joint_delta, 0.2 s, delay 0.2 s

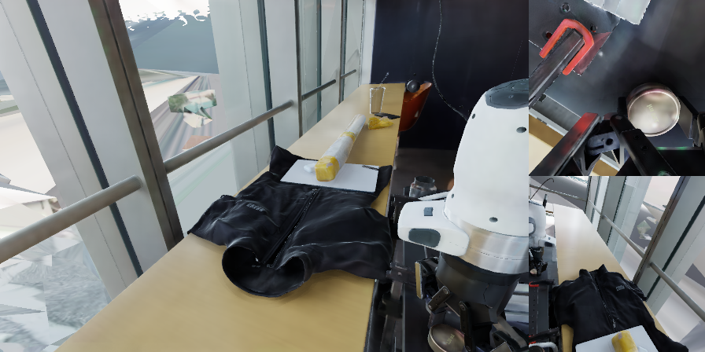R joints 41 16 0 -161 -2 178 1, 266 235 18, -1 0 -100, -66 75 0, 48. Camera 357 552 408, 47 -78 -42, -87 -48 -9

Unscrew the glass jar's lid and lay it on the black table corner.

R523514482502497515505515
